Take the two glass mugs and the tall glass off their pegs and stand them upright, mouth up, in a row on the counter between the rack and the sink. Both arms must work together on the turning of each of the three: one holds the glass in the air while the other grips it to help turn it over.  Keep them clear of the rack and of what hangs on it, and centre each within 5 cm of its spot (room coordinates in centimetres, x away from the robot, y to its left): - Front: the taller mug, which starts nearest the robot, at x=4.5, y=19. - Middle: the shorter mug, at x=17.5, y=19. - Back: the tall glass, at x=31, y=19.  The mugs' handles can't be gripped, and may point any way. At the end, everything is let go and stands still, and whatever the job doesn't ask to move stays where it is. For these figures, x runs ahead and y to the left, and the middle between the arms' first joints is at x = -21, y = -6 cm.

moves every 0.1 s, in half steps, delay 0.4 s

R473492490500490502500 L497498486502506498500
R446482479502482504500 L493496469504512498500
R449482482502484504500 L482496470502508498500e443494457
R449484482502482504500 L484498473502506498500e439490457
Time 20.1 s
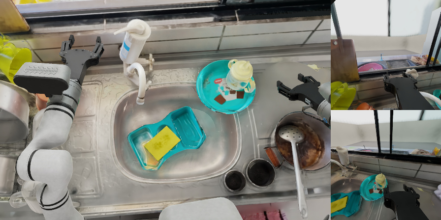C570 R593691338473558576594500533062e602678237 L456659352508527596600500492062e451678238

R440482477501478506500e517494493 L486496471504510502500
R432478474501476506500e518494496 L483498466504510500500
R436478474502478504500 L483496466502510498500
R434478474502478504500 L483498464502512498500
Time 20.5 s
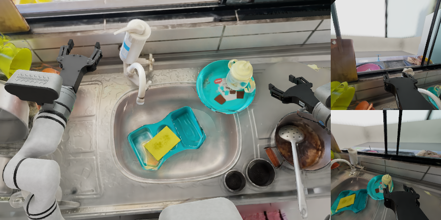C570 R584688335464557574590503543062e603677237 L456658347515524596599497485062e445678232

R430478474503478506500 L483498464502512498500
R459488484502486504500 L484502479
R457488484502486504500e510496505 L486500479502506498500
R444482479502480504500 L490496471504510498500
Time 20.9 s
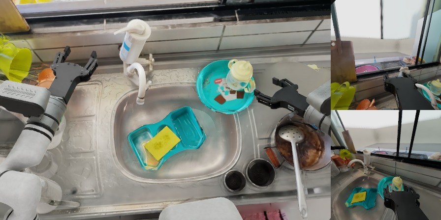C570 R571684330450555567582506556062e605676237 L454656341524521595597498476062e437676223

R434476474502476504500 L483500464502510496500
R459486484502486502500 L488502479500506498500
R457488484502486504500 L488502479500506498500
R444484477501482506500 L493496469502512498500
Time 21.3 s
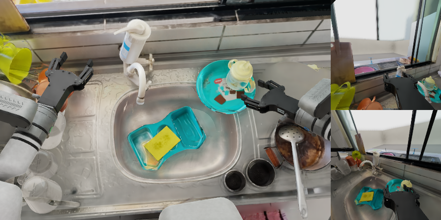C570 R560681326440552561575508566062e605676238 L453655335531519593595497469062e433673216

R430478472501476506500 L487498465502512496500
R457486484500486504500 L490502479500506498500
R457486484500486504500 L490502479500506498500
R444484479502482504500 L493496469502510498500
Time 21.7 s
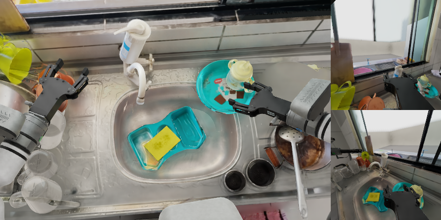C570 R550678322432549554566509575062e605675241 L451655330537516591593497463062e430672211

R430478474501476506500e498494522 L487498465502512496500
R457486484502486504500e505494512 L492500477500508498500
R461488489502490502500 L492500479500508498500
R443488481502486504500 L493496469504512498500
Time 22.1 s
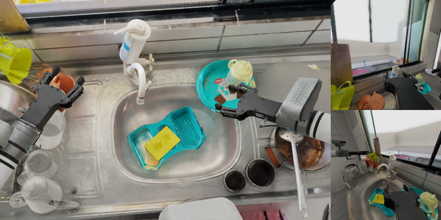C570 R540675318424547546556511582062e604675244 L450654325544514589590497456062e429670208

R428482478501480506500 L487496465502512496500
R455488486502488504500 L492500479500506496500
R455490488502490502500 L494498479502506498500
R441492485502488502500e490496519 L493496469502510498500
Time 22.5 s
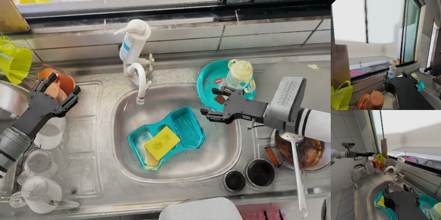C570 R529672314418544537547512588062e603674248 L449653319551512585586497449062e428669206

R425488482502484504500e486494523 L489496465502512498500
R458492492502492502500 L492500479502508498500
R456494492500494502500 L492498477502508498500
R439496489500492502500 L493494469502512498500
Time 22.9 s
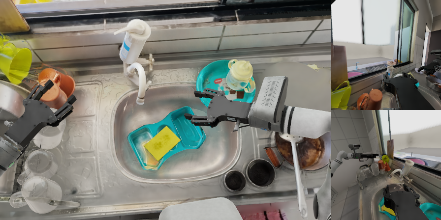C570 R518670311414542530538512592062e599674251 L447652314556509582583496444062e427668206

R423492483502488504500e480494522 L489494465502514496500
R453494490502494504500e501492514 L494496479502508498500
R458498496500496502500 L494496479502508498500
R442502495 L494494471504512498500
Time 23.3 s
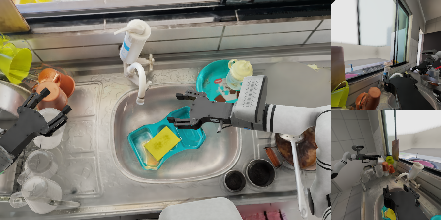C570 R508669309412541524531512594062e596673255 L446652308562507578578496438062e425667205

R425500488502494502500 L489494465504512498500
R453496490502494502500e496490518 L494496479502508498500
R454500494e502484522 L494496479502508498500
R444504501 L492494471504512498500
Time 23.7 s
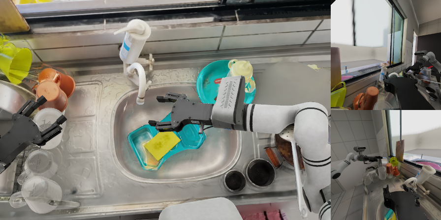C570 R497668307410539520527513595062e594673258 L445651303568504573573496432062e423665206

R426504494 L489492465502512498500
R452500494 L494494479502506498500
R452502494500496502500e496482524 L494494479502508498500
R438506499e491478531 L493496469504512498500
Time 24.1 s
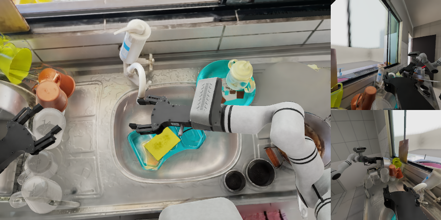C570 R485668305409538518525513596062e590671262 L443650297573502568568497427062e420663207

R428508498 L491494465504514498500
R456502496 L494494479502508498500
R453502492e484482523 L494494481502508498500
R438506497e476476528 L494494473502510498500
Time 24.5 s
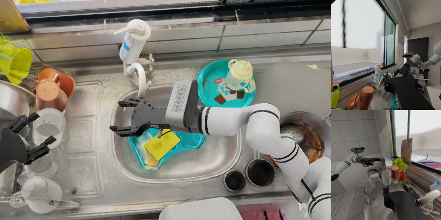C570 R474669304409538517523513596062e585670265 L442649292578499563563498422062e418660208

R434506496 L493494469502510498500e480474500
R454502496 L494496479502508498500e484476497
R460502493 L491498485500506500500
R462504497e488474525 L495496486502506500500
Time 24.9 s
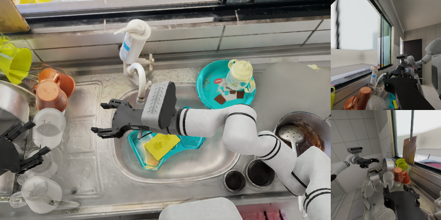C570 R463671304409538517523514596062e580667269 L441648286582497557557499418062e415658210

R462504495e493468530 L497496486
R474500504 L497496490500504498500
R480500502 L497498492
R482502496 L499498494502502500500e491482493
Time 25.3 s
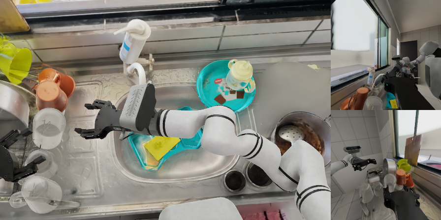C570 R453672303409538517523513596062e574665272 L440648282585496553553499415062e412654211

R482502496e498474520 L499498494e489480491
R484500499e502470524 L495498494500502500500
R488498505 L497498494
R488500503 L498498496
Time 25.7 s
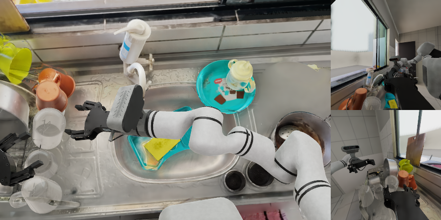C570 R448672303409538517523513596062e572660275 L440647280586494550550500414062e411653212

R490502497 L498500496
R494500497e501484512
Re505484512 Le494488496
R502500504 Le494488496
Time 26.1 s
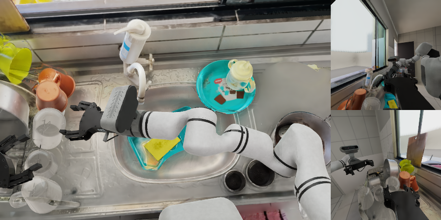C570 R445672303409538517523513596062e571657278 L439647279587494549549500413062e410650211

L496498502
hold
hold
hold
